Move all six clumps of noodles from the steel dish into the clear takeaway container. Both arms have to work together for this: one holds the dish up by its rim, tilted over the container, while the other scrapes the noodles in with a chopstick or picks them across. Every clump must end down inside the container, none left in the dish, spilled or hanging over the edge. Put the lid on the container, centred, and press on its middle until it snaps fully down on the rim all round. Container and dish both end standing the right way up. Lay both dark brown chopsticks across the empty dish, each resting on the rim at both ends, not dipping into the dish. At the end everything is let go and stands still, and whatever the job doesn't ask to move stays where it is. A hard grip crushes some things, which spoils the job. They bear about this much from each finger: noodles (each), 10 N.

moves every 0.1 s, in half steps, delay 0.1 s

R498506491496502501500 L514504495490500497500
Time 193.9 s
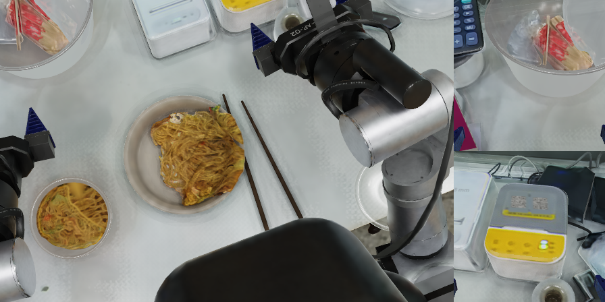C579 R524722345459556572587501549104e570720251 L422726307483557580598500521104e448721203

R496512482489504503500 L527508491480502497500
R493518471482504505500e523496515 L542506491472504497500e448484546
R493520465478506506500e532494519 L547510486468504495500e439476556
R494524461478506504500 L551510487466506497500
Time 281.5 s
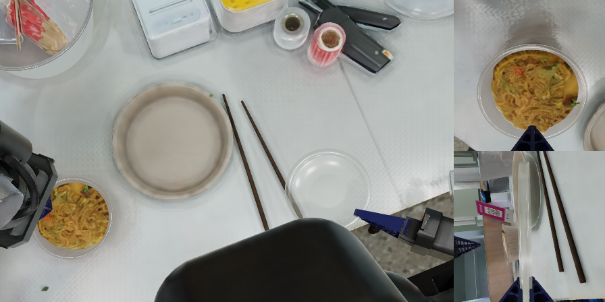C579 R549747275411522539520598492007e630672227 L440734275500600500537500593000e398659225

R453490498500488500494
R439494496499486498494
R424486498499484502494
R451492497499488502494
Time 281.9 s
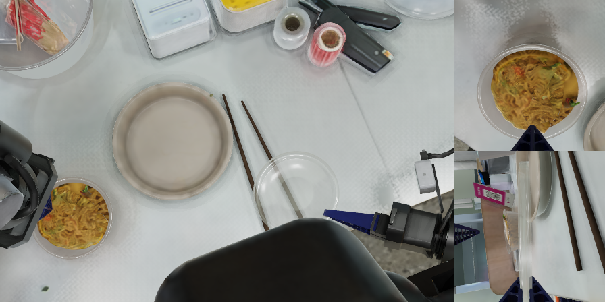C579 R537745275407522530521597493007e630673232 L440734275500600500537500593000e398659225

R453494498500490500494
R439498496498488499494
R424488496499486502494
R451494497500490500494
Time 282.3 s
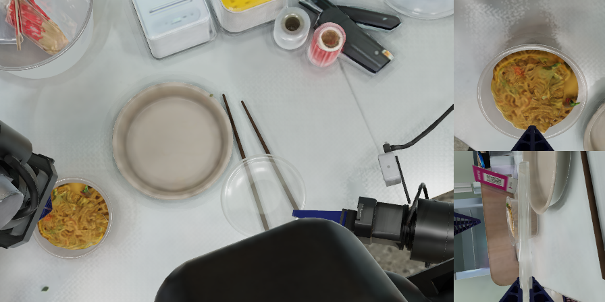C579 R525744275405522522522598495007e629677238 L440734275500600500537500593000e398659225

R451496497500490500494
R439500496500490500494
R424494496499488502494
R452496495499492502494
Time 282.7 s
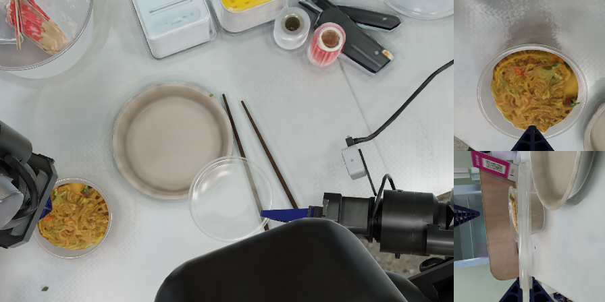C579 R514743274404522515522597496007e627682245 L440734275500600500537500593000e398659225

R451496497501492502494
R438504493500492500494
R426500497499490502494
R452498495499494502494
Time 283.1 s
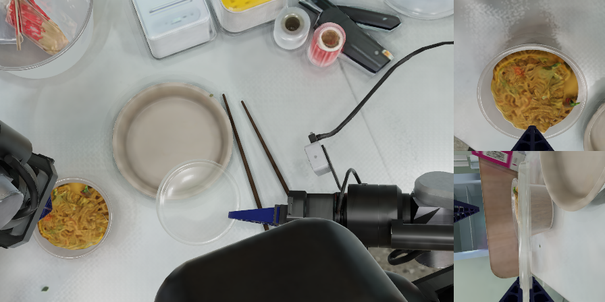C579 R502743274403521510521598497007e622688253 L440734275500600500537500593000e398659225

R453502498500494500494
R439506494498492499494e464526550
R426500497501490502494
R455504496500492500494
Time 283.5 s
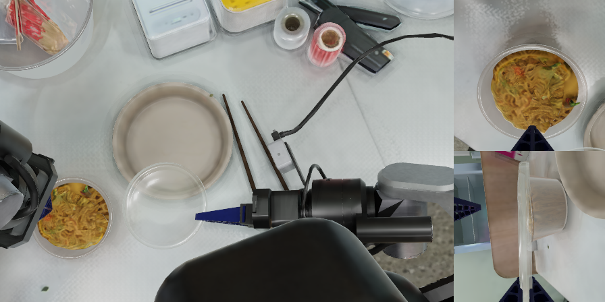C579 R490743273402520505520598498007e616694261 L440734275500600500537500593000e398659225

R455504498500494500494
R438508498500492500494
R427502495500490500494
R455504498501494498494
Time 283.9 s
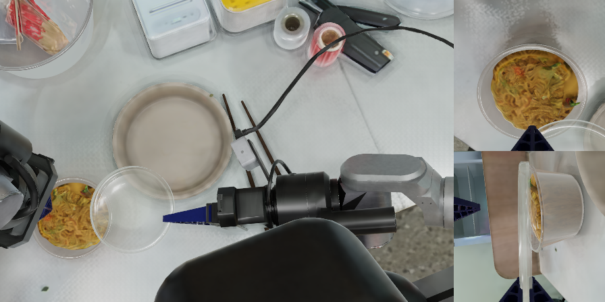C579 R478743272402520499520598499007e607699269 L440734275500600500537500593000e398659225

R455504496502494501494
R447508498500492500494
R445502497500492500494
R457504499500494500494
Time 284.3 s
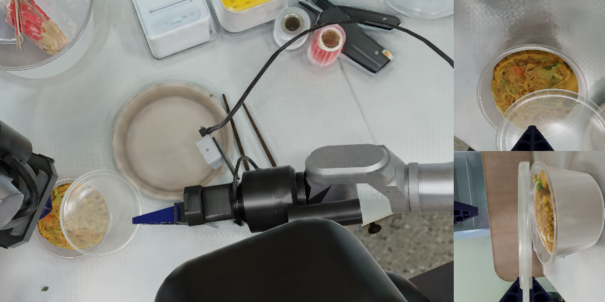C579 R467743272402519494519598500007e598701276 L440734275500600500537500593000e398659225

R472504497
R477506500
R478506498500498500494
R480502499
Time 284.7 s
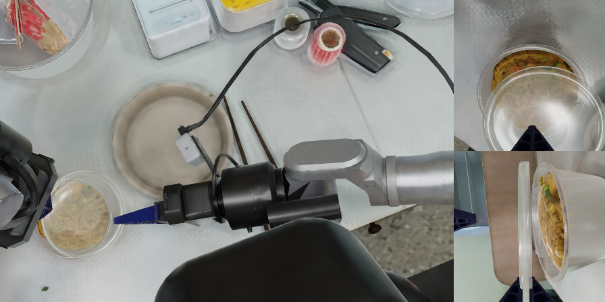C579 R461743272402519492519598501007e592703279 L440734275500600500537500593000e398659225

R484504500501496498494
R486504498
R488504499
R488504499
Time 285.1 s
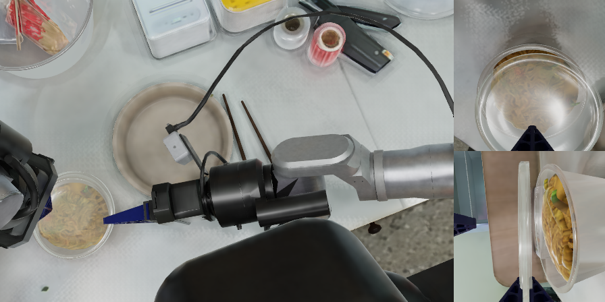C579 R458743272402519490519598502007e588703281 L440734275500600500537500593000e398659225

R485504500498498499494
R490504499
R496504499
hold
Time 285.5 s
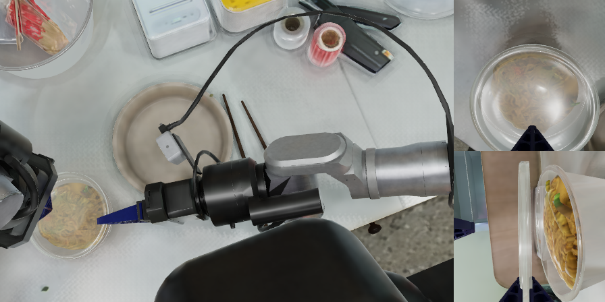C579 R456744272402519489519598501007e586703282 L440734275500600500537500593000e398659225

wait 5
R494504498
R490508497
R494512498
R500514500
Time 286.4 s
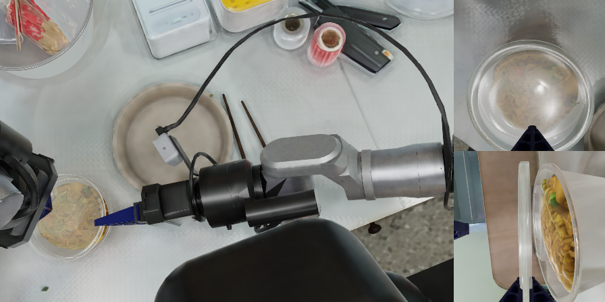C579 R454745271402519489519598500007e585704281 L440734275500600500537500593000e398659225

R508510500
R514504502
R509502505502500501514
R503500503502500501508
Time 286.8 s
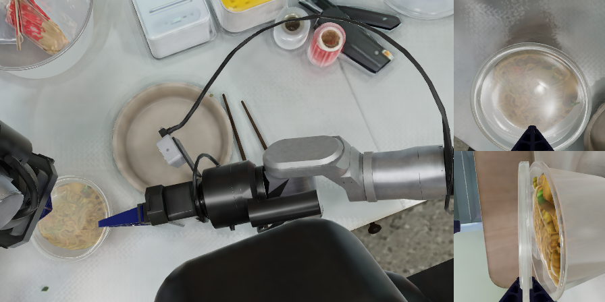C579 R456746271402519489519598501008e585705281 L440734275500600500537500593000e398659225

hold
hold
hold
hold
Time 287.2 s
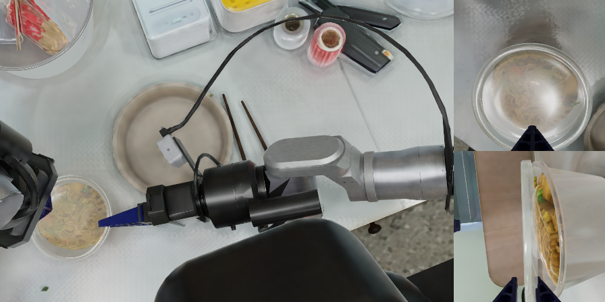C579 R456747271402519489519598501015e586704280 L440734275500600500537500593000e398659225

hold
R512498503
R522498502
R529500502
R529498502
R530488504
